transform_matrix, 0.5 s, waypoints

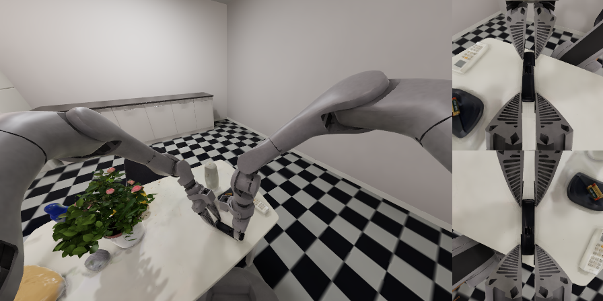R 335 -35 43, 0 0 -100, 88 -48 0, 33. L 398 76 20, -26 -47 -84, -88 48 0, 34. Base. Camera 48 24 678, 84 0 -54, 0 -100 0
right matrix: 0.479 0.878 0.000 0.335 0.878 -0.479 0.001 -0.035 0.001 -0.001 -1.000 0.043; gripper: 0.033
left matrix: -0.401 -0.880 -0.256 0.398 -0.742 0.475 -0.472 0.076 0.537 0.001 -0.844 0.020; gripper: 0.034
base: 0.000 0.000 0.000

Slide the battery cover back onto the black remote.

right matrix: 0.479 0.878 0.000 0.336 0.878 -0.479 0.001 -0.035 0.001 -0.001 -1.000 0.034; gripper: 0.029
left matrix: -0.402 -0.879 -0.257 0.398 -0.742 0.477 -0.472 0.076 0.537 0.001 -0.843 0.020; gripper: 0.024
